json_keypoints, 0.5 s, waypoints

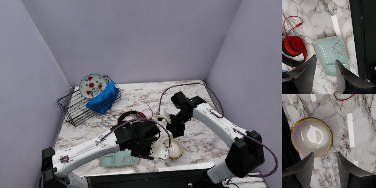R 237 -158 151, -4 45 -89, 98 -15 -12, 45. L 137 18 200, 9 -36 -93, -94 28 -20, 35. Camera -119 30 881, 66 -3 -75, -6 -100 -2
{"right": {"points": [241.4, -211.9, 257.6, 204.9, -152.9, 154.5, 268.6, -162.5, 146.8]}, "left": {"points": [126.3, 61.3, 311.8, 110.9, 25.6, 195.0, 162.2, 10.1, 205.8]}}

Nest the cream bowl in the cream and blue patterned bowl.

{"right": {"points": [241.7, -211.8, 256.0, 205.6, -153.0, 152.5, 269.6, -162.8, 145.1]}, "left": {"points": [126.2, 61.1, 311.8, 110.8, 25.5, 195.1, 161.9, 10.1, 205.7]}}
